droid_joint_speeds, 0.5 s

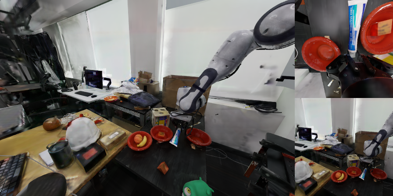R joints -7 57 1 -101 -1 157 64, 600 -54 67, -5 4 -100, 94 33 -4, 31. Camera 324 527 565, 70 -62 -36, -66 -75 1

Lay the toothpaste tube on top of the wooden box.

[0.17, -0.19, -0.22, 0.22, 0.35, -0.34, 0.85, 1.00]
